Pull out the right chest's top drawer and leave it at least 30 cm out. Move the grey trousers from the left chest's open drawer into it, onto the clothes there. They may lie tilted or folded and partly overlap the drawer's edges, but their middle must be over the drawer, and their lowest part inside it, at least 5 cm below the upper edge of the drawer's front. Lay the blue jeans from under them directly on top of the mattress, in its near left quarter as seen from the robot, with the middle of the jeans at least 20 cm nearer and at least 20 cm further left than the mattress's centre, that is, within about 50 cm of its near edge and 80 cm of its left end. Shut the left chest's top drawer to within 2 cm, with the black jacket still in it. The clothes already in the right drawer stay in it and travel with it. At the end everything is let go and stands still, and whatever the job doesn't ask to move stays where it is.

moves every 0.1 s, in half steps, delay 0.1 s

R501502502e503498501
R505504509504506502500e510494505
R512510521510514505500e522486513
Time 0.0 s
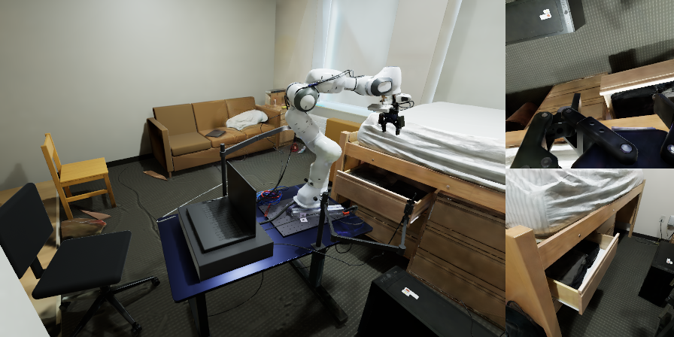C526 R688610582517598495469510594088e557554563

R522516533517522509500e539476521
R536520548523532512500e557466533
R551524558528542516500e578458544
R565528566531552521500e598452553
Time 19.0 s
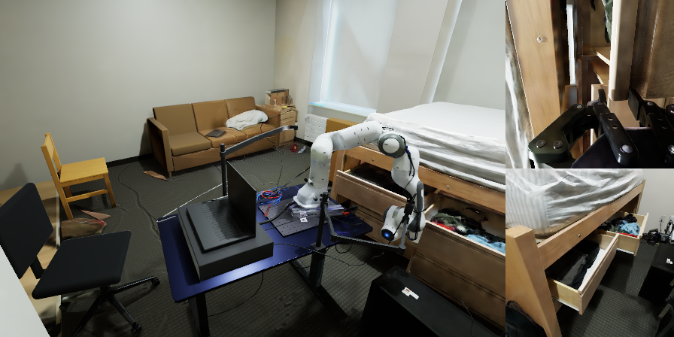C526 R742731563579513560489599493033e669607545

R478502478
R474502476
R471502475
R474502481
R476502484
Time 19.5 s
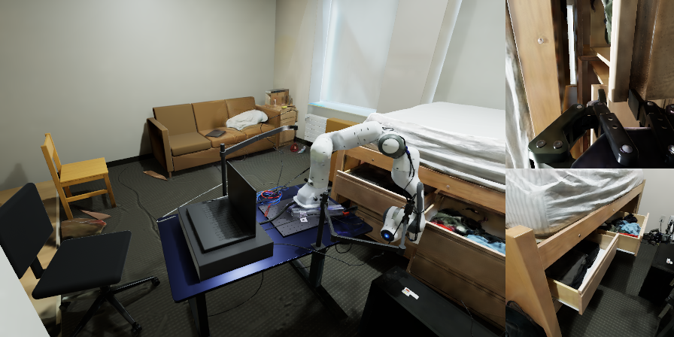C526 R741731561579513560489599493033e668607544

R478504490
R478506495
R481508500
R483506503
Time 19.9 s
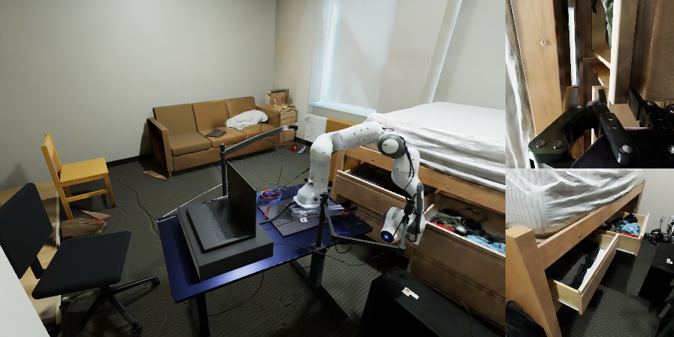C526 R740731559580512559490599493033e668607543

R489506505
R494504506
R499502505
R500500504
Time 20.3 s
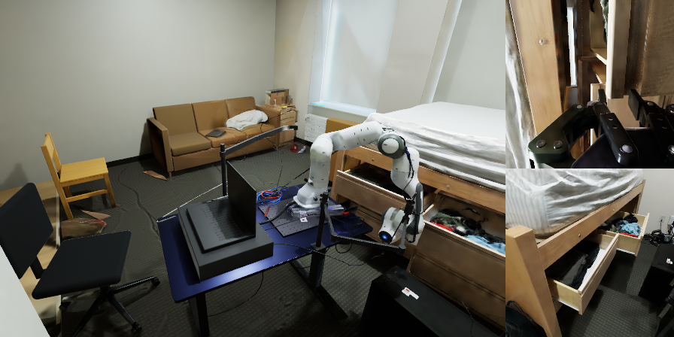C526 R738732559579513560489599493033e668607543

hold
hold
hold
R502498496
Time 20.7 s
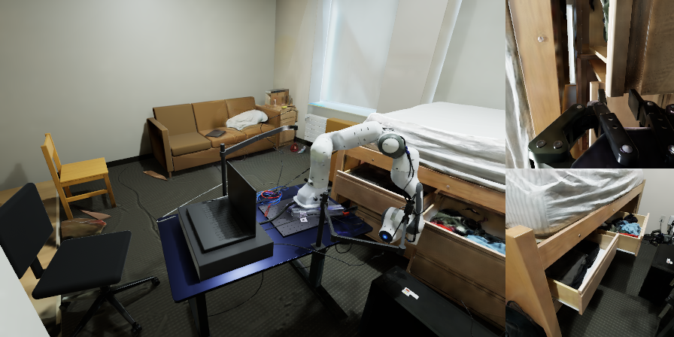C526 R738732560579513560489599492033e668607544

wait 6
R501458497492492495500
R498420497484484489500
R493396511476472484486
R488386526470464481486
R485400549467460480488
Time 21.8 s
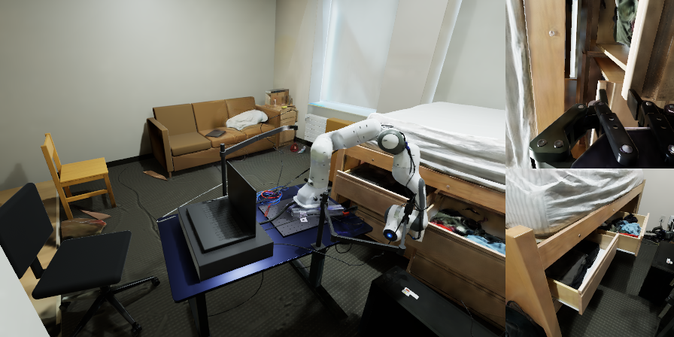C526 R739721559574512566499599483021e667600546

R483416564466458479500
R479432573466456479500
R476444573463456478500
R476448568463458478500
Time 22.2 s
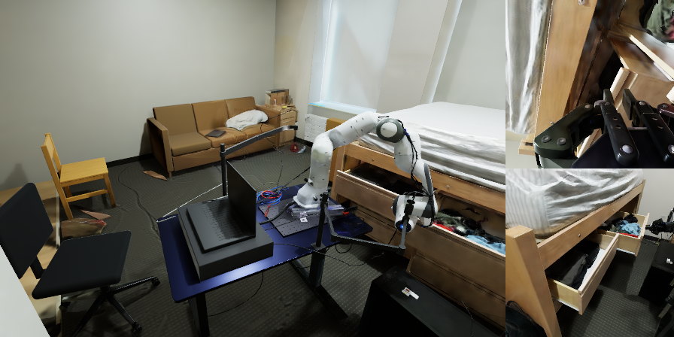C526 R738709568561514578517594470019e665590552

R478450565461458479500
R478456565460460480500
R478458567459460478500
R475466574459460478500
